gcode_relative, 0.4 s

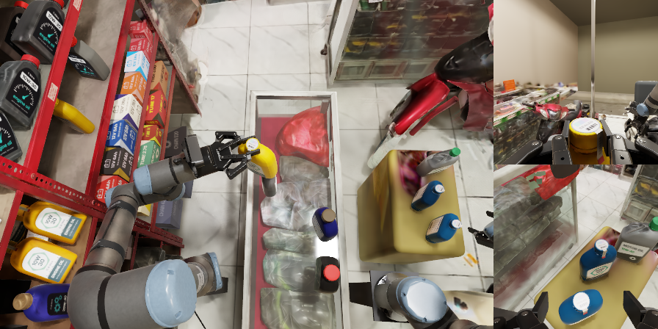R 256 -672 54, 49 41 -77, 64 -77 -1, 88. L 363 76 455, 33 -94 0, -94 -33 0, 38. Camera 20 2 1246, 34 11 -93, 5 -99 -10

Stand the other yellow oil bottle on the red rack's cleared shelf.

T1 G91 G1 X0.0 Y0.0 Z0.0 A0.0 B0.0 C0.0 S87.5
T2 G91 G1 X45.3 Y77.8 Z-2.9 A2.8 B1.3 C24.7 S0.2
